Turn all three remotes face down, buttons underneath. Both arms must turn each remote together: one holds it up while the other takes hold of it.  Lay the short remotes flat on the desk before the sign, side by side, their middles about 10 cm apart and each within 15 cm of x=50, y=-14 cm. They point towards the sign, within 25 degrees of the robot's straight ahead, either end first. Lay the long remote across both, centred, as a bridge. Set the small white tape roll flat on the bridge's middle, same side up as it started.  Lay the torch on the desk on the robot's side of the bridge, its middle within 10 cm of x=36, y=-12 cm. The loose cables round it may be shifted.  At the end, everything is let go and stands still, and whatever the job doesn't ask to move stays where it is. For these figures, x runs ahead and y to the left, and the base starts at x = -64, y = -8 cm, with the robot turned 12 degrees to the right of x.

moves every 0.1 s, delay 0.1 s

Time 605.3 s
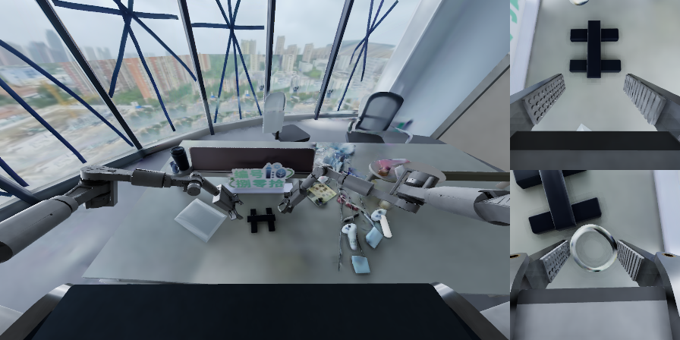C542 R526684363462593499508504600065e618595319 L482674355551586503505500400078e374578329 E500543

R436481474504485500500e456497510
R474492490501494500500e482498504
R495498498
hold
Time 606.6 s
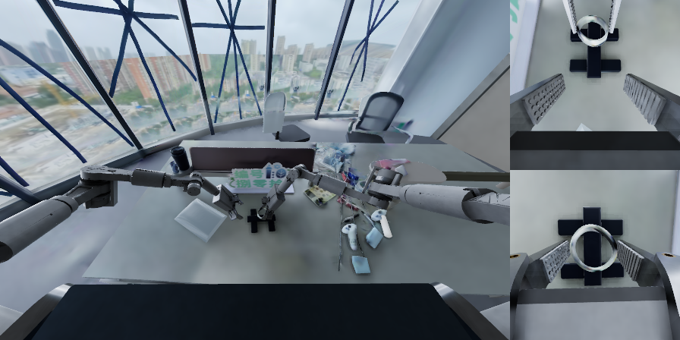C542 R509683358463593497496501600065e602596322 L482674355551586503506500400078e374578329 E500543

R500507500
R500506500
R500506500
R500505499
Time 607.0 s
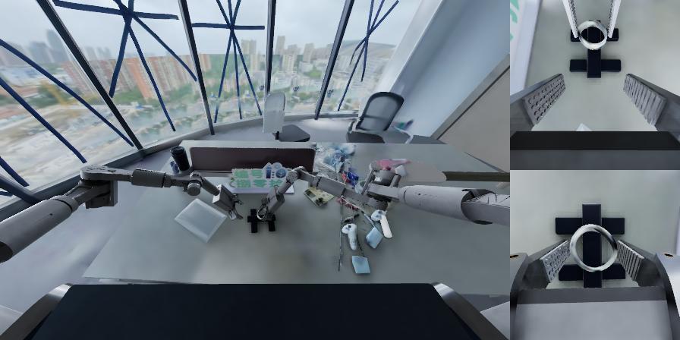C542 R509686358463593497496501600065e601597321 L482674355551586503506500400078e374578329 E500543

R500504499
R500504500
R500505500
R500503500
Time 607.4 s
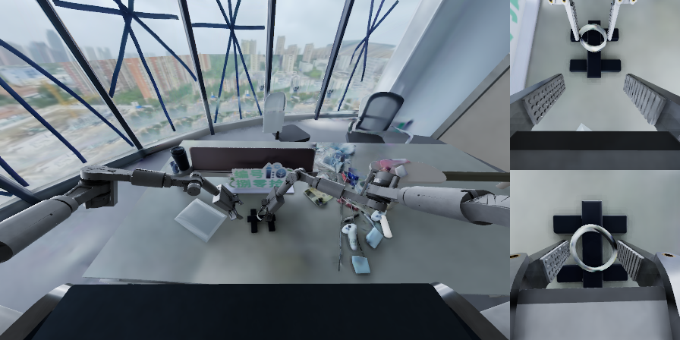C542 R509688358463593497496501600065e601598320 L482674355551586503506500400078e374578329 E500543

R500503500
R500504500
R500504499
R500504499
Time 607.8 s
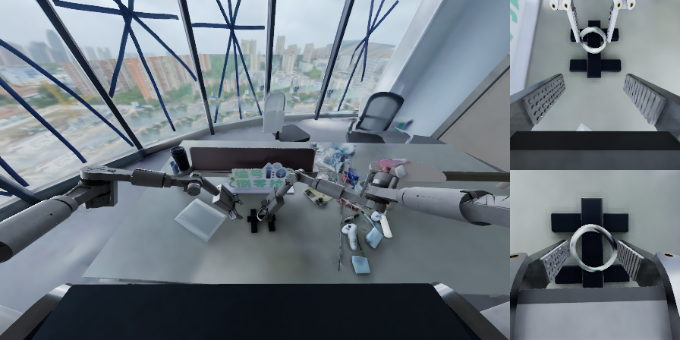C542 R509690358463593497495501600065e600598320 L482674355551586503506500400078e374578329 E500543

R500504500
R500504500
R500503500
hold
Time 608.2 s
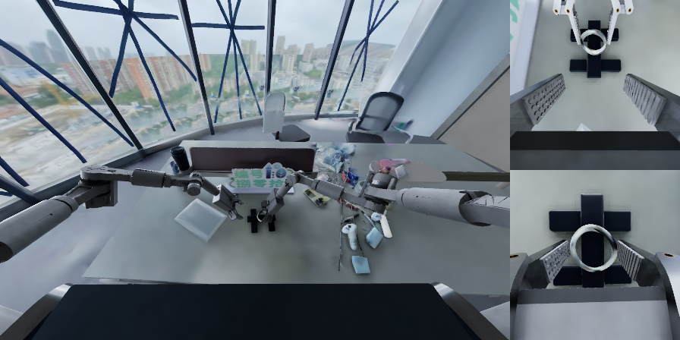C542 R509691358463593497495501600065e599599320 L482674355551586503506500400078e374578329 E500543

hold
hold
hold
R500499500500500500516
R500498500500500500516
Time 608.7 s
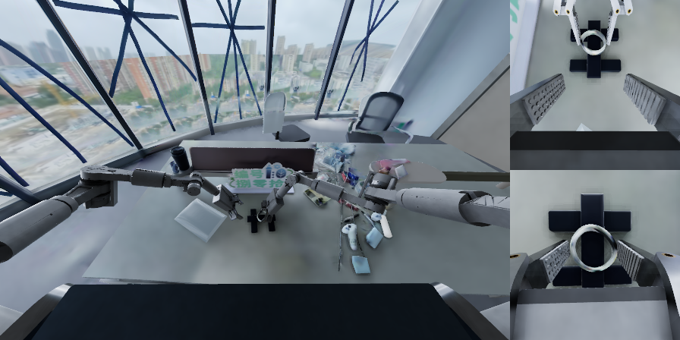C542 R509691358463593497495501600066e599599319 L482674355551586503506500400078e374578329 E500543

R501497500500500500514
R500495500501500500506
R500491500
R501488500
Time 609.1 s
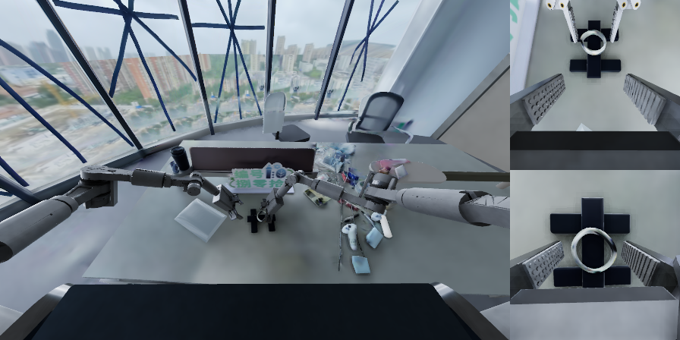C542 R509690357463593498495501600078e600599320 L482674355551586503506500400078e374578329 E500543

R500486500
R500485501
R500485501
R500485501
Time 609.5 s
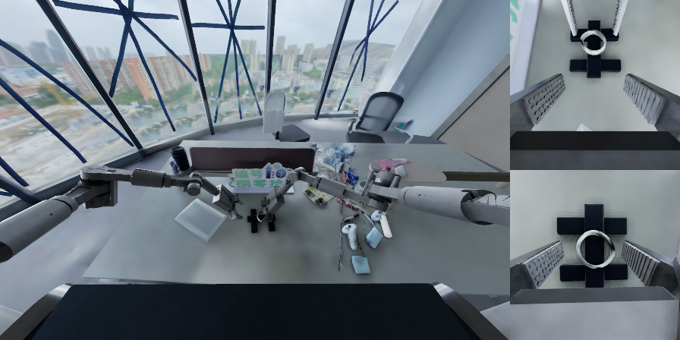C542 R509684357463593497495501600078e602597321 L482674355551586503506500400078e374578329 E500543

R500485501
R500485500
R500491500
R500497501
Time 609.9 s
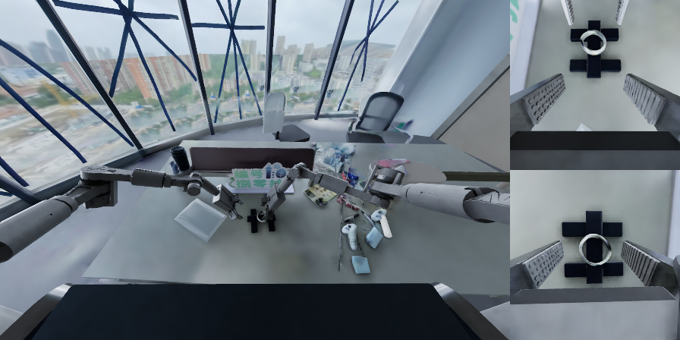C542 R509679357463593498495501600078e603595322 L482674355551586503506500400078e374578329 E500543

hold
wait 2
R503500501e501500500
R511502504500499500500e505502498
R522504509500498499500e510504495
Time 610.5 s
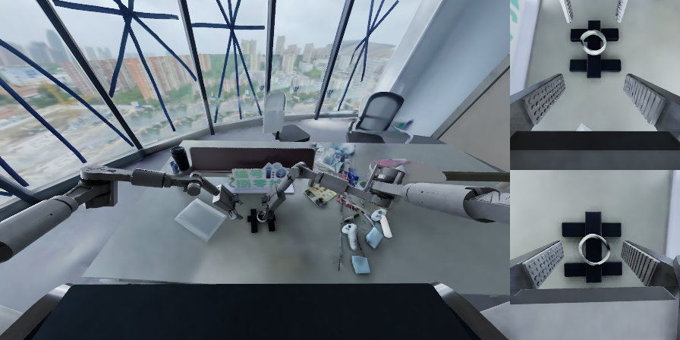C542 R512679359463593498494500600078e605596322 L482674355551586503506500400078e374578329 E500543

R533506513500498498500e514507493
R544509516500498498500e520508490
R554510517501497498500e525509487
R565511517501496498500e529510485
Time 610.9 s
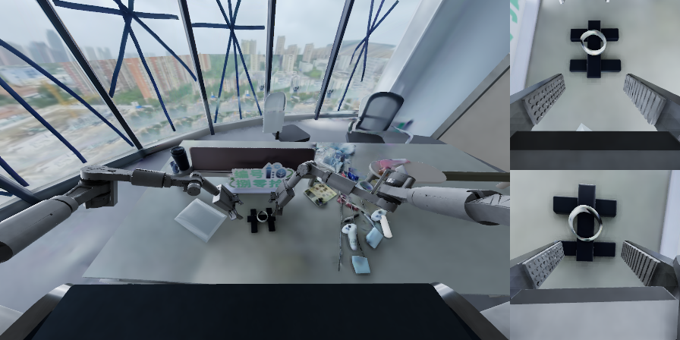C542 R528682365466594497489499599078e612598318 L482674355551586503506500400078e374578329 E500543

R574512515501496497500e531509483
R581512512500496497500e532508481
R587510507500495497500e533507480
R591508503500495496500e534505478
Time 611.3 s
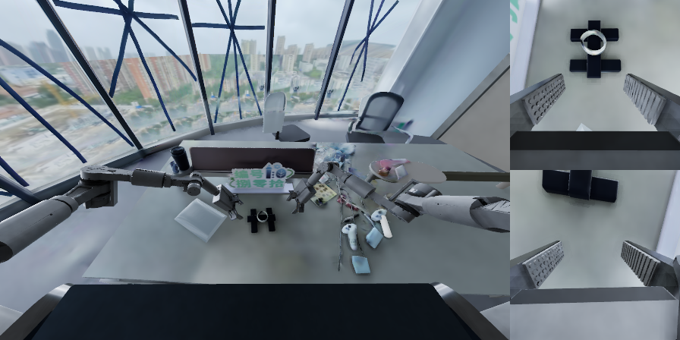C542 R561686370470595495480499598078e625601311 L482674355551586503506500400078e374578329 E500543

R592506498501495496500e533503478
R591503494501494497500e533502477
R590501489500494496500e530500478
R584497487500494496500e528498480
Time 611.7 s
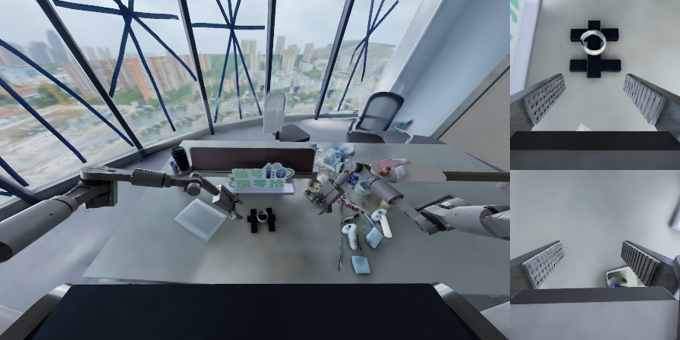C542 R599688367476597493470499595078e638602302 L482674355551586503505500400078e374578329 E500543

R577494485500494497500e526496481
R568492485500495497500e523496483
R557492485500495498500e519496485
R546492487500496498500e516496488
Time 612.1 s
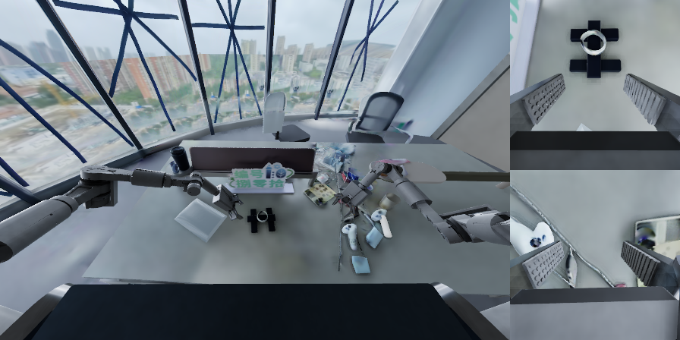C542 R630684360480598491460500592078e647601295 L482674355551586503505500400078e374578329 E500543

R534494490500497499500e512496491
R519496494e507498494
R507498497e503499497
hold
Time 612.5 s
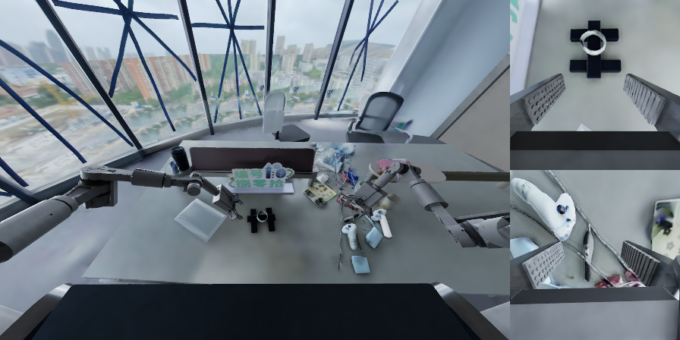C542 R637683358481598491459501591078e651600293 L482674355551586503505500400078e374578329 E500543

hold
hold
hold
R503504498500501499464
R505507495500501499464
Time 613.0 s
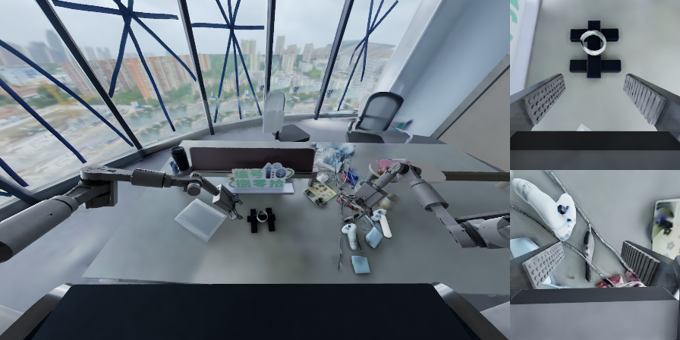C542 R637683358482598491459501591071e651600292 L482674355551586503506500400078e374578329 E500543

R503510495500501500471
R502511497500501500491
R501511498500501500507
R501510498500502500505
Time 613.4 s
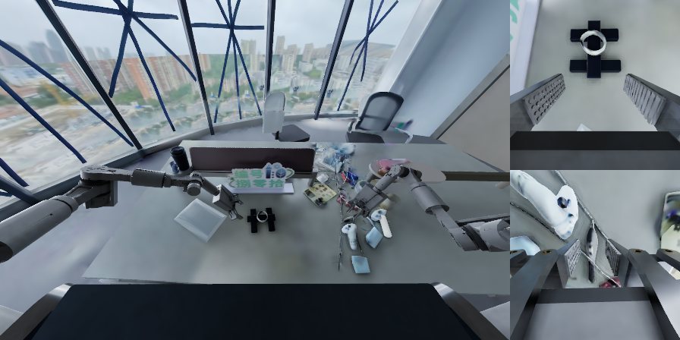C542 R639687357482598492460501592039e651601291 L482674355551586503506500400078e374578329 E500543

R500505499
R500505499
R500507500
R500507500
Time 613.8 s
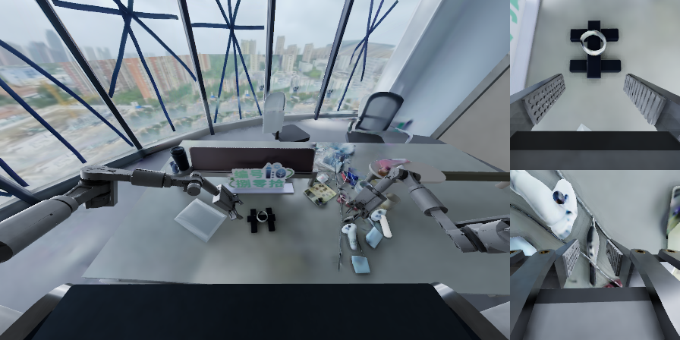C542 R639690356482598492462501592039e650602290 L482674355551586503506500400078e374578329 E500543

R500506500
R500505499
R500505499
R500505500500501500500
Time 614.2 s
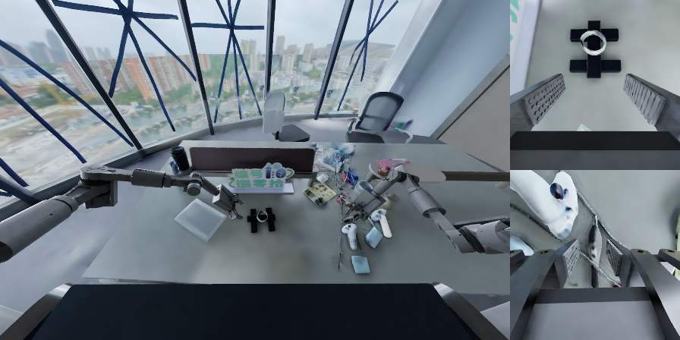C542 R639693356482598491462501592039e649603290 L482674355551586503506500400078e374578329 E500543

R500504500
R500503499
R500503500
R500504500
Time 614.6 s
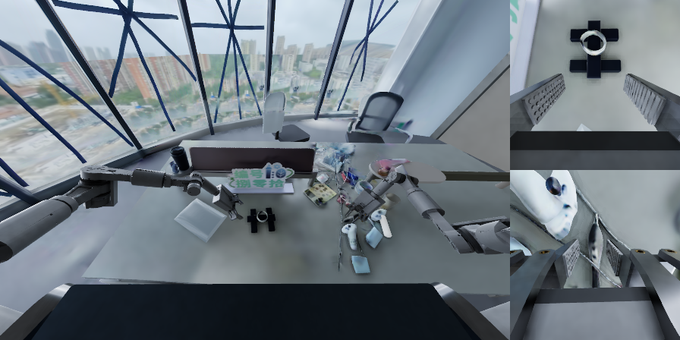C542 R640695355482598491463501593039e649603290 L482674355551586503506500400078e374578329 E500543

R500504500
R500504500
R499504500
R499505499
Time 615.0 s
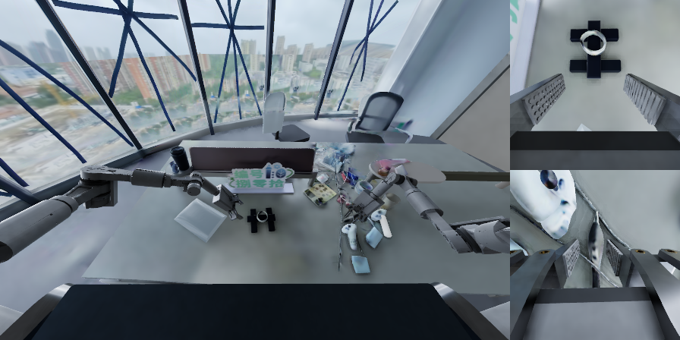C542 R640697355482598491463501593039e648604290 L482674355551586503506500400078e374578329 E500543

R500504499
R500502500
R500501500
hold
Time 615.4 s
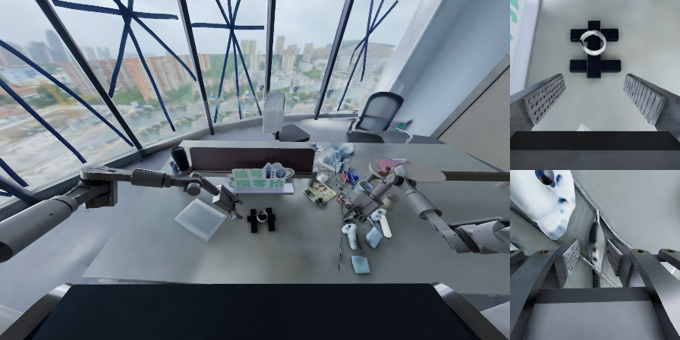C542 R640698355482598491463501593039e647604291 L482674355551586503506500400078e374578329 E500543

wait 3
R498500502500500500495
R496500503500500500495
R497500502500500501495
R500500501500500501490
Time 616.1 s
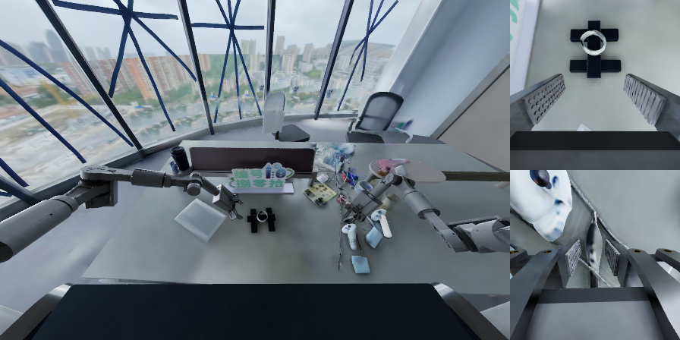C542 R639698356482598491462501593035e647604291 L482674355551586503506500400078e374578329 E500543

R501500500500500500490
R500500500500500500490
R498497499499500502490
R497495498498500504495
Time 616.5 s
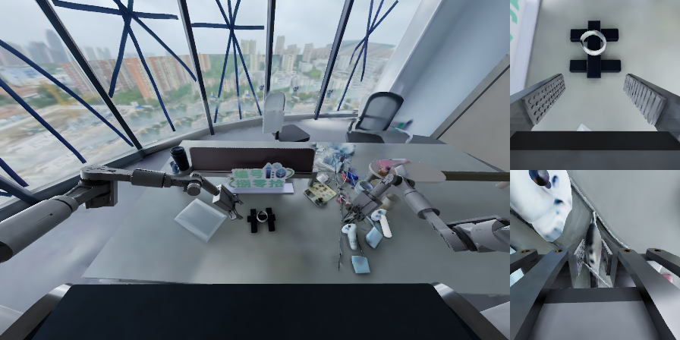C542 R638698356480598491462501593023e647604292 L482674355551586503506500400078e374578329 E500543

R495492499497500506495
R493490499496500508495
R491489500497500509505
R489490499497501509500
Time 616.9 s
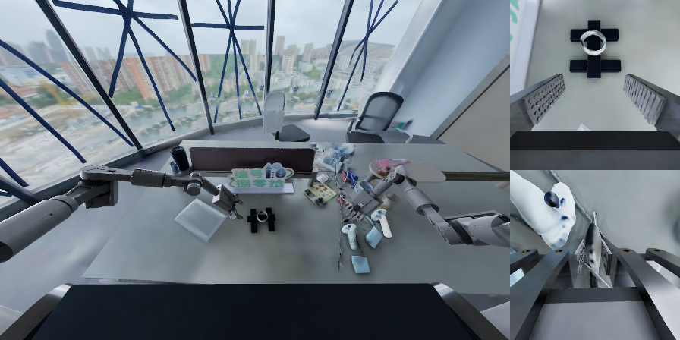C542 R635695355469594486462501592023e646601296 L482674355551586503506500400078e374578329 E500543

R490492499497501508500
R489493499497500507500
R488493498497500507500
R487493498497500507500
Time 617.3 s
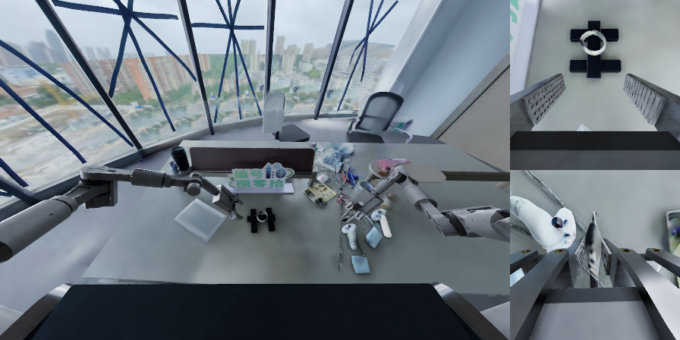C542 R630692354459589482462502592023e645599301 L482674355551586503505500400078e374578329 E500543

R489495499497500506500
R489495499498500505500
R487495499499500504500
R488496498499500503500
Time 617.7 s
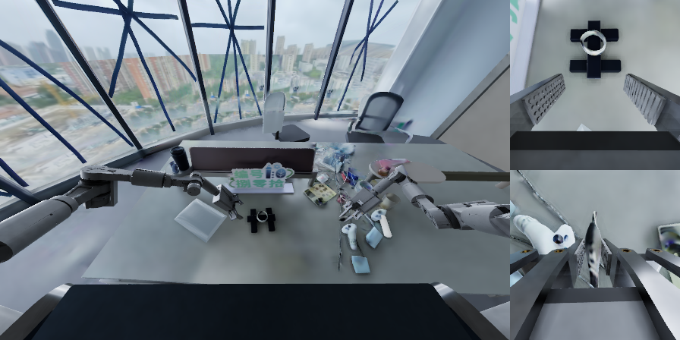C542 R626690353453585479462502592023e643598304 L482674355551586503505500400078e374578329 E500543

R488497497
R487496497499500501500
R486496497
R487496497500500501500
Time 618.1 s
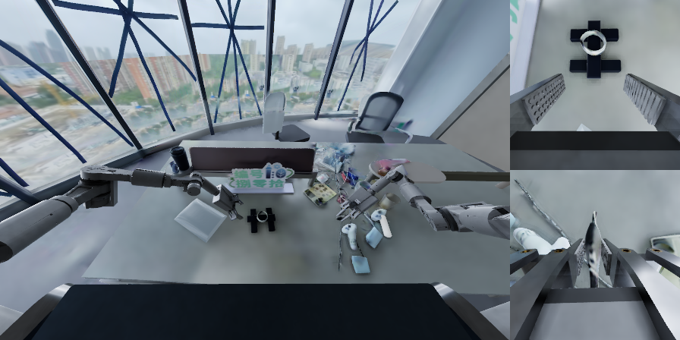C542 R620687353451584478461502592023e642599303 L482674355551586503505500400078e374578329 E500543

R487497497500500502500
R490498498
R491495498
R490492498
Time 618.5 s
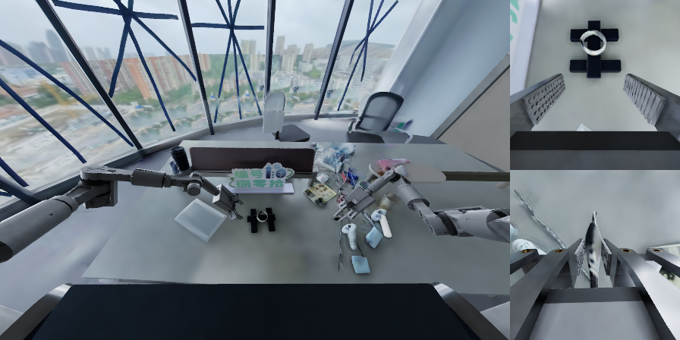C542 R615686352449583478462501592023e642602300 L482674355551586503506500400078e374578329 E500543

R490491497
R492492498
R494492499
R495490499
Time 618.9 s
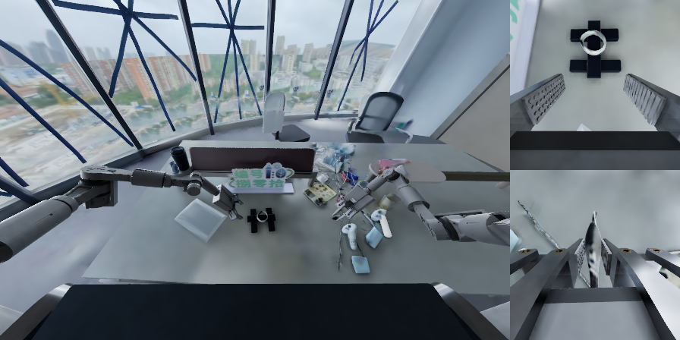C542 R612682351449583478462501592023e642603298 L482674355551586503505500400078e374578329 E500543

R498488499
R500487500
R500486500
R500485501
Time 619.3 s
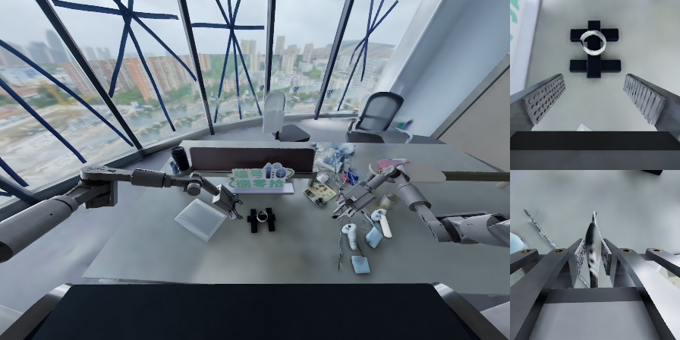C542 R610677351449583478461501592023e643604297 L482674355551586503505500400078e374578329 E500543

R501486500
R501486500
R501486500
R500490501
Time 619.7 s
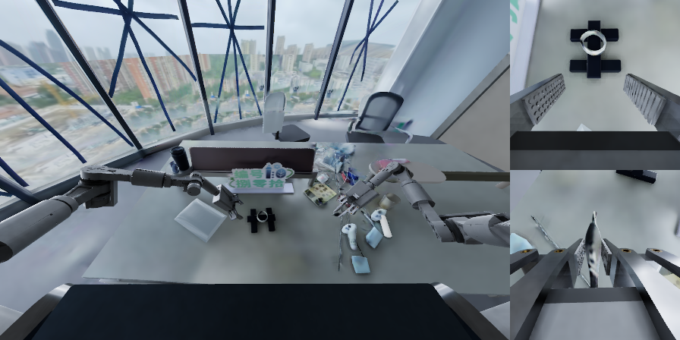C542 R610671351449583478461501592023e644603297 L482674355551586503505500400078e374578329 E500543

R500493501
R500492500
R500495500
hold
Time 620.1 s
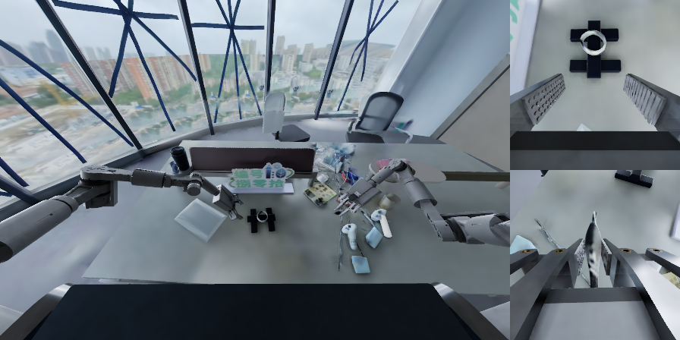C542 R610668351449583478461501592023e645602297 L482674355551586503505500400078e374578329 E500543

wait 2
R499501499e499500501
R494504498498501498500e497501501
R487509496496501496500e493503503
R480513495495501495500e489505503
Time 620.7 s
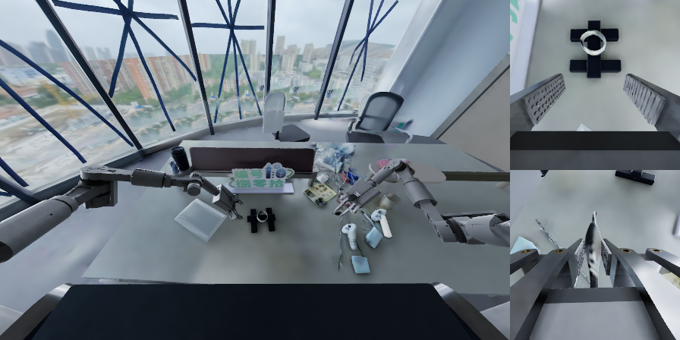C542 R608671349452584475464507593023e643603297 L482674355551586503505500400078e374578329 E500543

R474516494495502494500e485507503
R468518492494503492500e483509503
R463520491494503491500e480509504
R458520491495502491500e477509505
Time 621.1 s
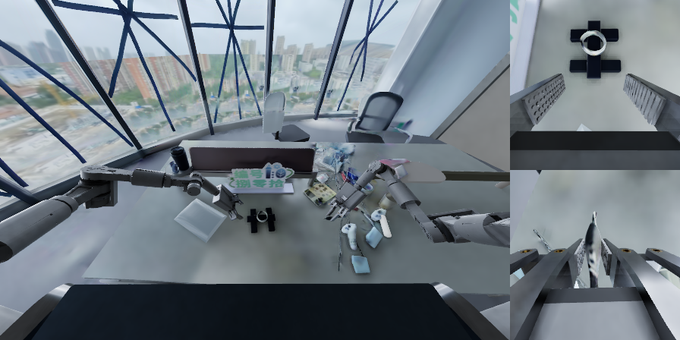C542 R596679347460587470469518593023e636606298 L482674355551586503505500400078e374578329 E500543

R453519489496502490500e475510504
R449517489498502489500e473509504
R446515489500503490500e472509504
R443512489502503491500e471508504
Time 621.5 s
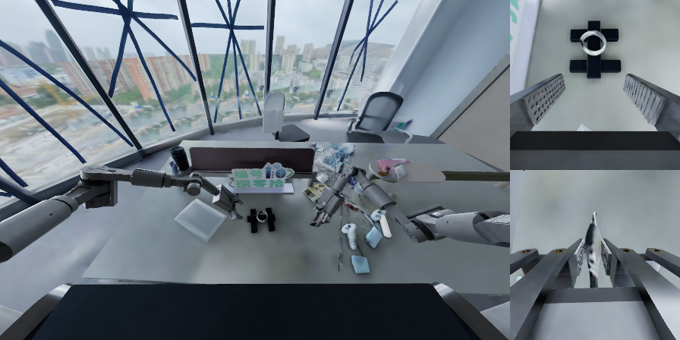C542 R576687342473591468478526594023e625610301 L482674355551586503506500400078e374578329 E500543

R441509488503502491500e469506505
R439505488504502492500e468505505
R438501488506503494500e469504504
R438498487508503496500e471503503
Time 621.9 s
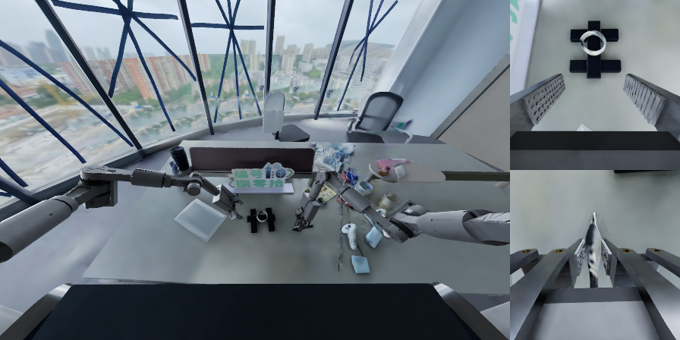C542 R551690338483595475487523596023e613612302 L482674355551586503506501400078e374578329 E500543

R440496486508502498500e472502502
R442493485508502500500e472501503
R445490484508502501500e474500502
R449489484507502501500e476499502
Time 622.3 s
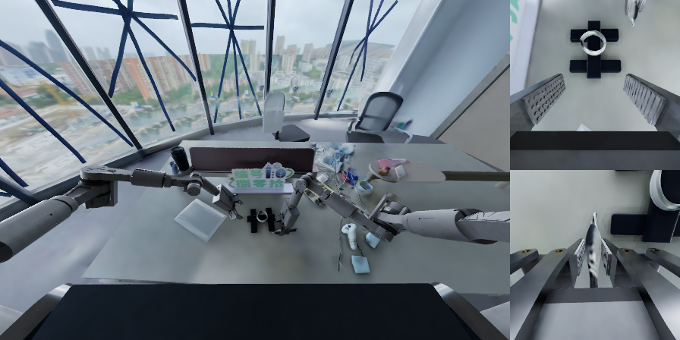C542 R527687332485598488492511599023e602613303 L482674355551586503506501400078e374578329 E500543

R455489485506502502500e478499502
R462489486505501503500e483499501
R470490488504501503500e487499501
R478492491503501502500e490499501
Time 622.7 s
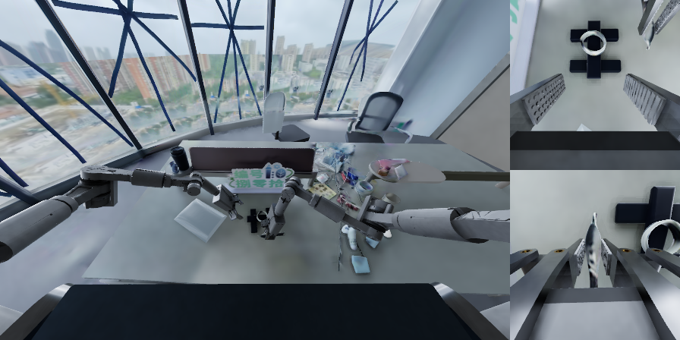C542 R511683326481598496495503600023e595613304 L482674355551586503506501400078e374578329 E500543

R487495495e494499500
R495498498e498500500
hold
hold
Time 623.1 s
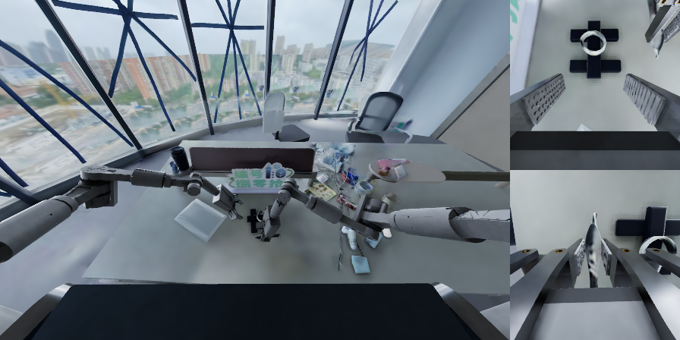C542 R508682325480598497495502600023e592613304 L482674355551586503506501400078e374578329 E500543

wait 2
R500506501
R499511500
R500513499
R500512499
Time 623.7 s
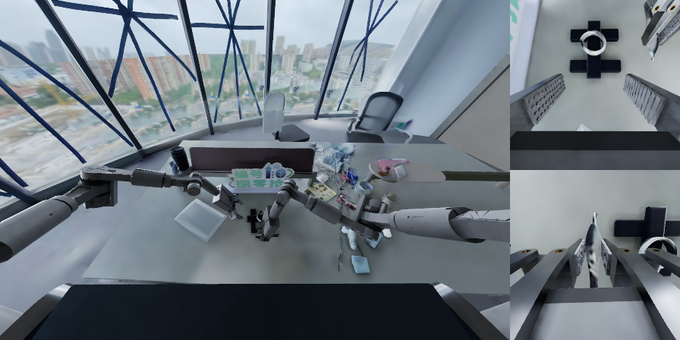C542 R507685326480598498495501600023e592613304 L482674355551586503506501400078e374578329 E500543

R501510500
R500509499
R500509499
R500508499e504498502
